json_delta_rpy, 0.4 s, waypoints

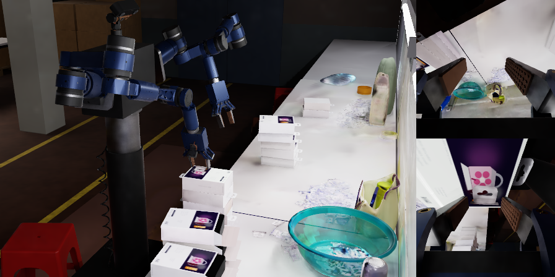R 330 -90 218, 0 40 -91, -100 0 0, 55. L 351 170 303, 35 -13 -93, 34 94 0, 61. Camera 934 -1679 946, -32 88 -34, 94 34 0

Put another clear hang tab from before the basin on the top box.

{"right": {"position": {"x": 8.0, "y": 2.4, "z": 27.5}, "rotation": {"roll": 0.5, "pitch": 0.0, "yaw": -0.1}, "grip": 0.74}, "left": {"position": {"x": 0.0, "y": 0.1, "z": -0.1}, "rotation": {"roll": -0.1, "pitch": 0.0, "yaw": 0.0}, "grip": 0.79}}
